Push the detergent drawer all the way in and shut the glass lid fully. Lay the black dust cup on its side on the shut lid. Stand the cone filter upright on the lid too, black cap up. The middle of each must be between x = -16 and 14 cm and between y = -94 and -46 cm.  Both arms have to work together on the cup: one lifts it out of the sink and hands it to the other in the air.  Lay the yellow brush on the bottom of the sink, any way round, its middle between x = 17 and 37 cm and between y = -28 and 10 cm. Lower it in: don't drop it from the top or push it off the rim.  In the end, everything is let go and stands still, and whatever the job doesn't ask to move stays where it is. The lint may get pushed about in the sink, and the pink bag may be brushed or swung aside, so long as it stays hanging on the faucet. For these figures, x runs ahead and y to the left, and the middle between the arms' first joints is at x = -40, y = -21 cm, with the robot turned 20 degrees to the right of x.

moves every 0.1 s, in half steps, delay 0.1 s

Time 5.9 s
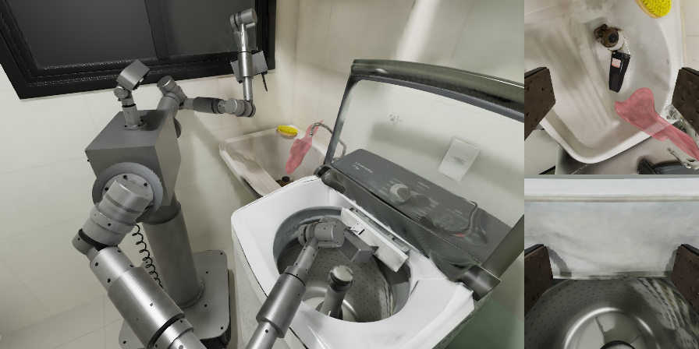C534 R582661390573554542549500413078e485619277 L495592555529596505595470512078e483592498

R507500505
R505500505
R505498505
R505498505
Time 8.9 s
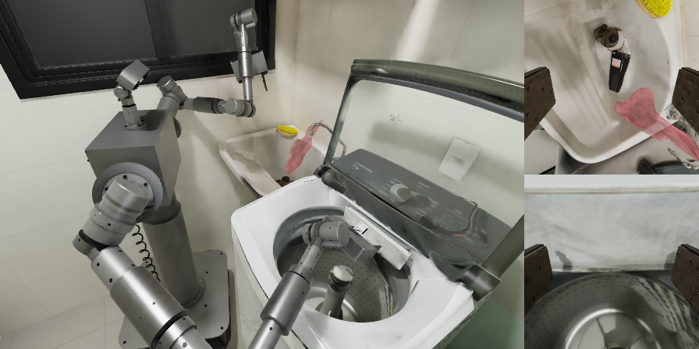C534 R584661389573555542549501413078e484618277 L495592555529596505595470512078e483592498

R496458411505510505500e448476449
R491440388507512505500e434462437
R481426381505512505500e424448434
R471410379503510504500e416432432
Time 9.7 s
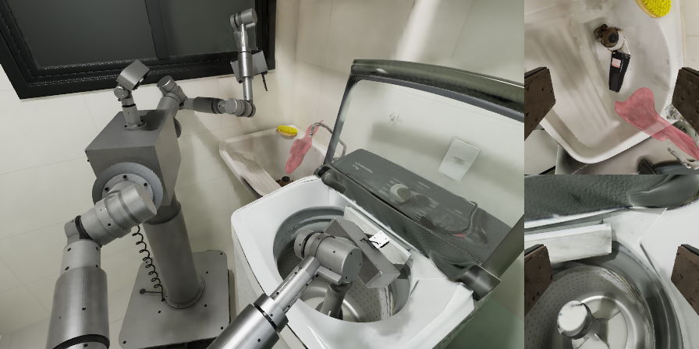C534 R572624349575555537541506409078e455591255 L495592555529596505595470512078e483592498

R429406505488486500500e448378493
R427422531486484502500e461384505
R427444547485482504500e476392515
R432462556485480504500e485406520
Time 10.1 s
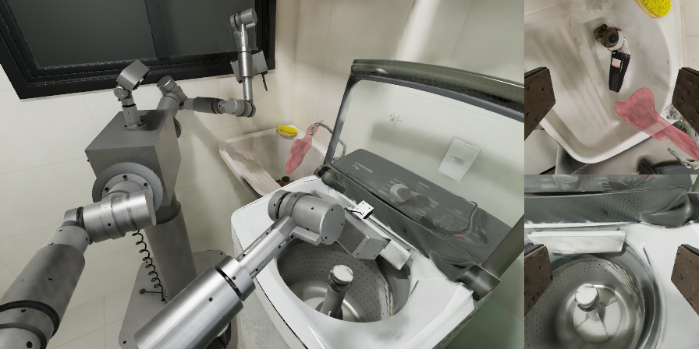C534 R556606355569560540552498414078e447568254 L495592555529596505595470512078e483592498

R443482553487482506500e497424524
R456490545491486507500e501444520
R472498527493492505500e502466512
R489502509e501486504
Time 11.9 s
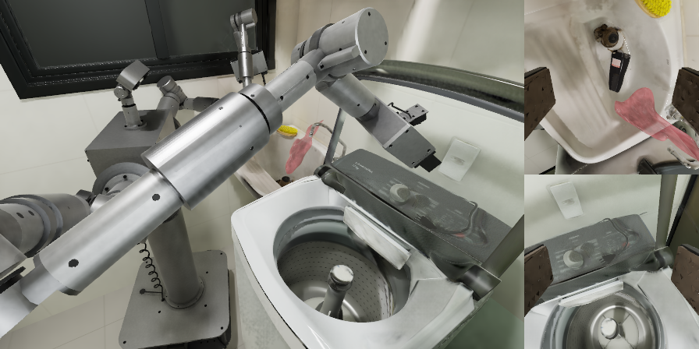C534 R576551357580555524514522404078e457535275 L495592555529596505595470512078e483592498

R553362545547536508500e563456577
R547384557551534513500e568466582
R542408566552530517500e572476584
R539434570553526523500e570488582
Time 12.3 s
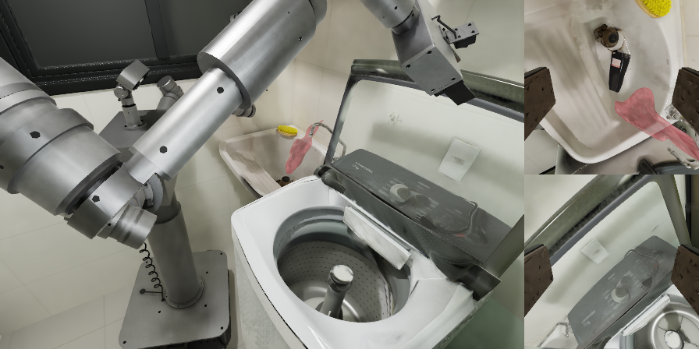C534 R586524368581553524487557419078e470527291 L495592555529596505595470512078e483592498

R536460567555524527500e568498580
R532484563551522529500e563506573
R529502554544520530500e556512566
R524514546540518532500e549516559
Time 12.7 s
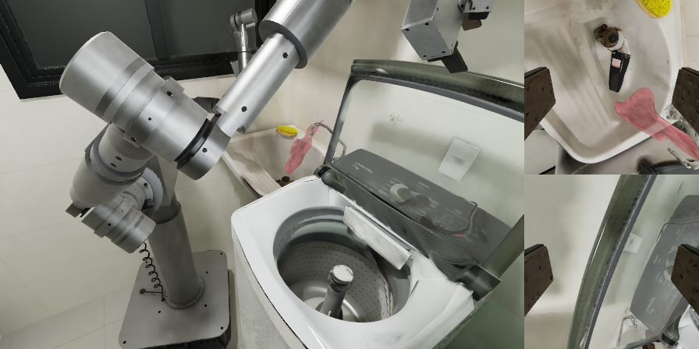C534 R593518381574559532461577450078e483527306 L495592555529596505595470512078e483592498

R519518537533514527500e538516545
R514518528524510519500e528514532
R508514515513504512500e516508518
R503506506503500504500e507502509
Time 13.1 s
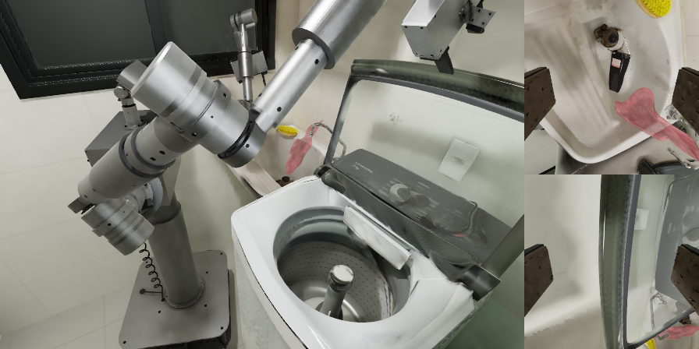C534 R596521386567563538446577468078e489530313 L495592555529596505595470512078e483592498

hold
hold
hold
hold
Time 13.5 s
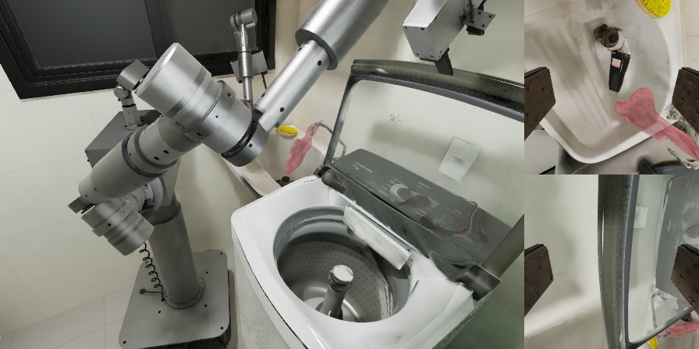C534 R596521386567564538445577468078e492531317 L495592555529596505595470512078e483592498

R540542521497500504500e520512529
R605628558494500511500e558538584
R614658565492500513500e562550593
R556592536495500507500e532530549
R513522512
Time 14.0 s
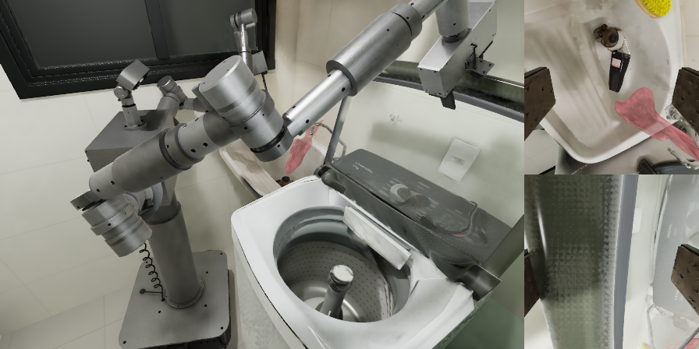C534 R614545396562570535440572464078e499536327 L495592555529596505595470512078e483592498

hold
hold
hold
R492498499e497498492
R474494495500502502500e493496477
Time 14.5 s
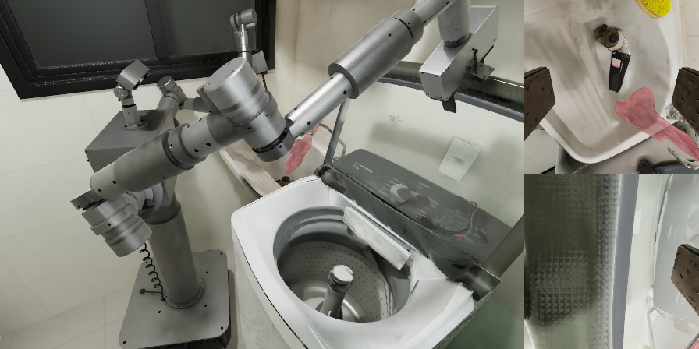C534 R613544396562570536440572465078e498537327 L495592555529596505595470512078e483592498

R449490485499502506500e487490462
R427488474497502508500e479488447
R407490468495504509500e472486436
R395496456493508509500e465486429
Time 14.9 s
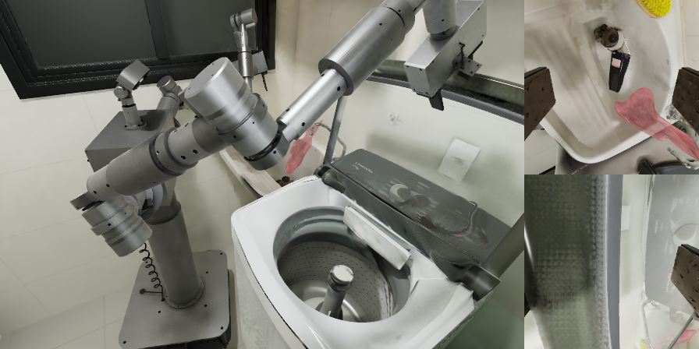C534 R602542392561572533436569467078e495535319 L495592555529596505595470512078e483592498

R386502445491510509500e460490422
R385508439489510507500e458494424
R392512433487512506500e457496428
R404516435487514504500e460500438
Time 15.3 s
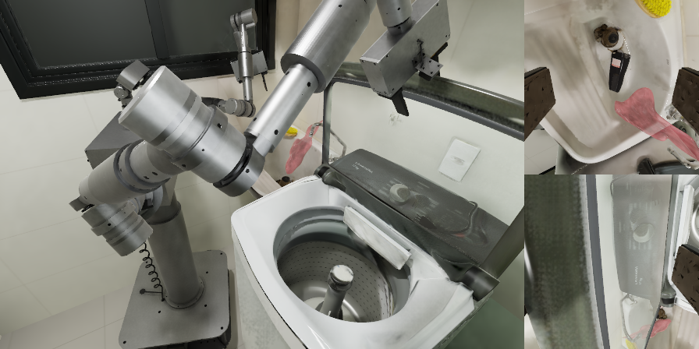C534 R575544380558579522429562466079e487533302 L495592555529596505595470512078e483592498

R419518441490514503500e463502445
R440514452494510501500e469504458
R463508471496506499500e481504473
R487504488e493502491
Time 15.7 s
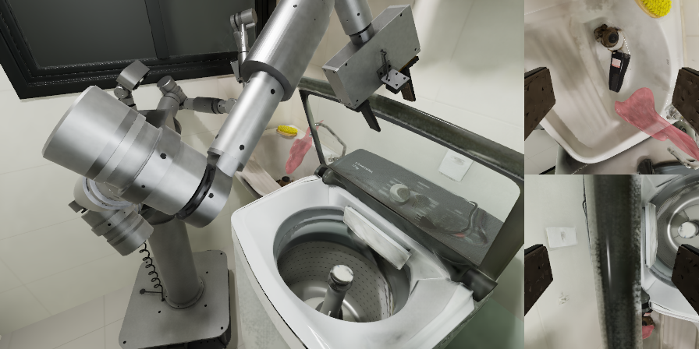C534 R561549369556582512425557468079e481533294 L495592555529596505595470512078e483592498

hold
hold
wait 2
R503498494e495502493
R501500478501496496500e483504476
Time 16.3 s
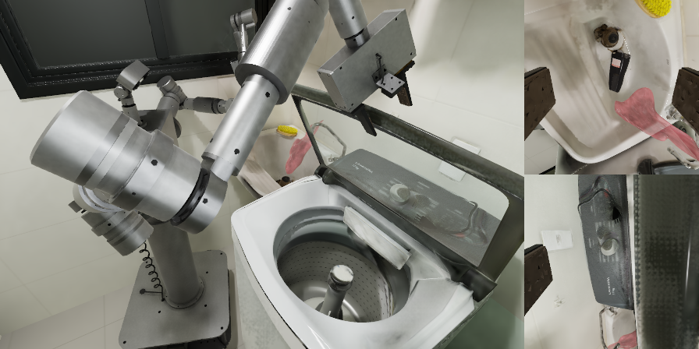C534 R561548369557581512425558468079e478534291 L495592555529596505595470512078e483592498

R498504457501492492500e464512451
R494510435501490490500e446520432
R490518422502488488500e430528420
R481528413502486486500e413538410
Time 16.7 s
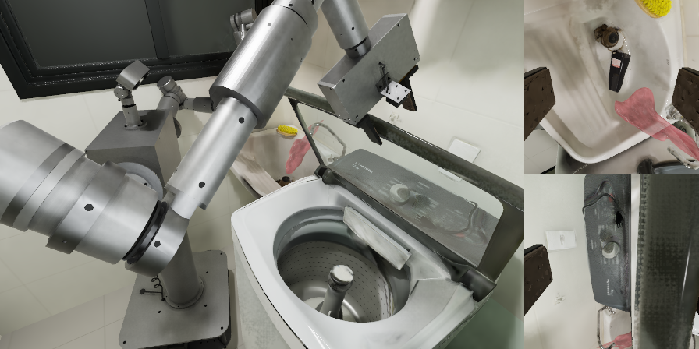C534 R560550359562577518432564463079e468538279 L495592555529596505595470512078e483592498

R472540410504484486500e397552408
R463552412508482487500e387566410
R452562423510482485500e378582417
R442570436514482484500e370592428
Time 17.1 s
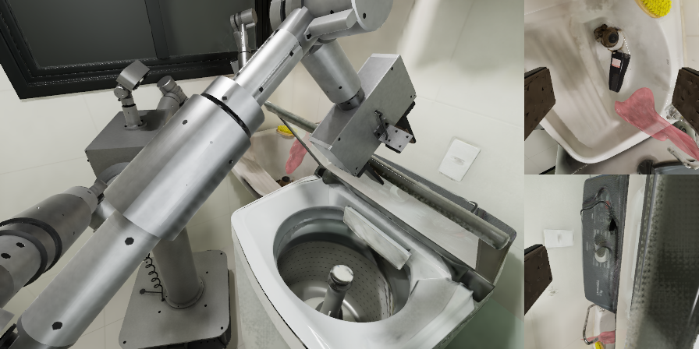C534 R552561342566569530444572458079e446551262 L495592555529596505595470512078e483592498

R436574453518484484500e366602444
R435572473520486486500e376604463
R433562491522486483500e380608478
R435550504525488481500e386608493
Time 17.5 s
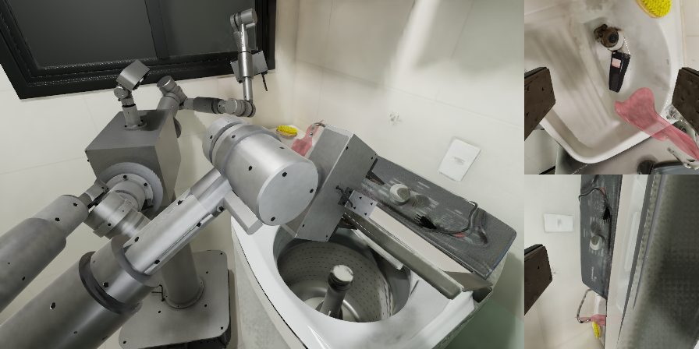C534 R540576334569555546459583463079e420572253 L495592555529596505595470512078e483592498

R437538516526490483500e399600505
R446522525526492485500e418588513
R456512525524494487500e435574518
R467506520517496490500e452554516
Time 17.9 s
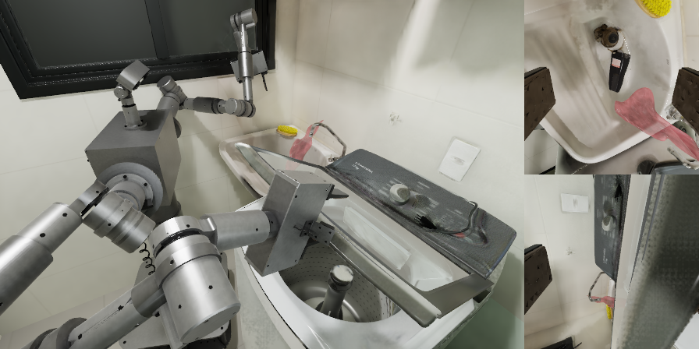C534 R529582338572538558471592475080e403589254 L495592555529596505595470512078e483592498

R480500514511498495500e472532510
R491498507506500499500e489512505
R497496504
R497496504
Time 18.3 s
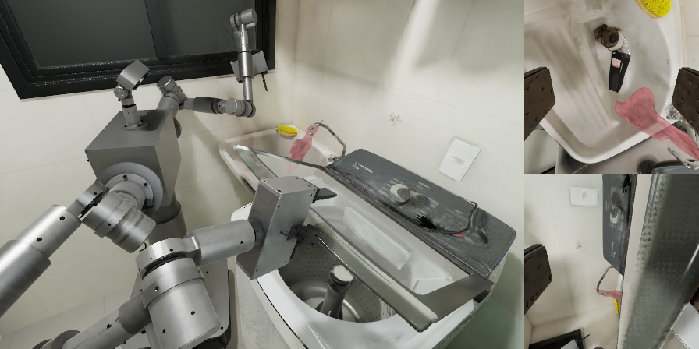C534 R526583339572534560473594479080e398595255 L495592555529596505595470512078e483592498

R497496504
R498496502
hold
R500496502
hold
R500500500e498504502
R499510492e489512505
R498518482503500496500e479522509
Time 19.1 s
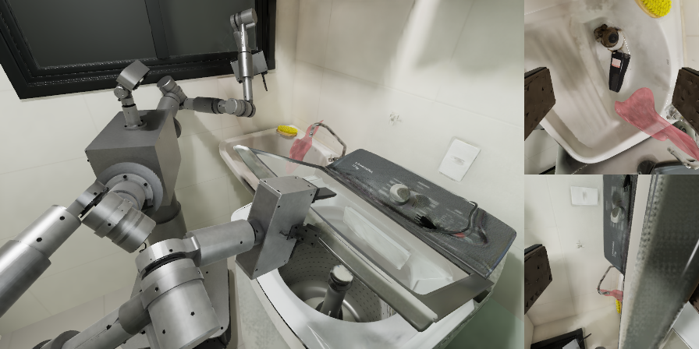C534 R526583339572534561473594480080e397596256 L495592555529596505595470512078e483592498

R497530473e468532516
R496538465503500496500e461538521
R495546461505500493500e452546528
R494554457505502491500e445552537
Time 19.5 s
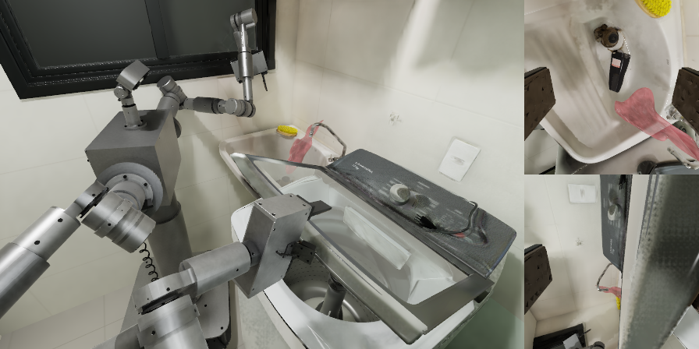C534 R524591334571530563476595483080e390603260 L495592555529596505595470512078e483592498

R490562456505504491500e444556543
R487564460508504489500e443558549
R487568464510504487500e444558555
R484570470510506487500e446558561
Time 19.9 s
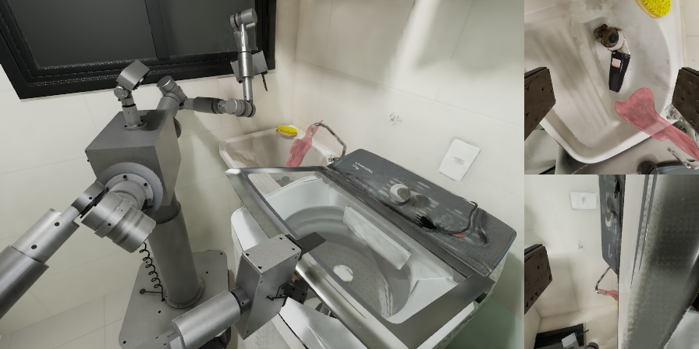C534 R521604327575520563483598488080e378615270 L495592555529596505595470512078e483592498

R483572478510506487500e447556568
R482570484510508485500e450554570
R481568491510510485500e454550575
R482562498510510487500e460542573
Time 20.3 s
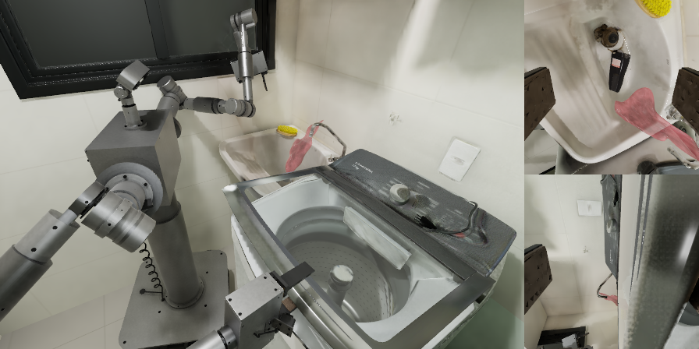C534 R518619322580508559494600496080e368626284 L495592555529596505595470512078e483592498

R481558506510510487500e464538572
R482552512508510489500e471532569
R486546516507508491500e476528563
R488538517507506491500e483522552
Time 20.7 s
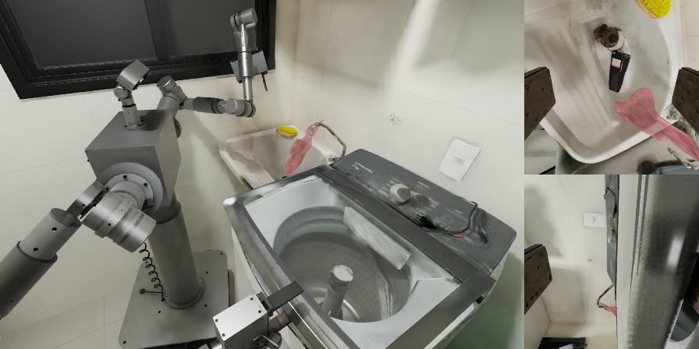C534 R516630322586498551503600500080e361633298 L495592555529596505595470512078e483592498

R490528517507506493500e484516544
R492518517504504497500e487510535
R492510513e493506519
R495504509e497502508
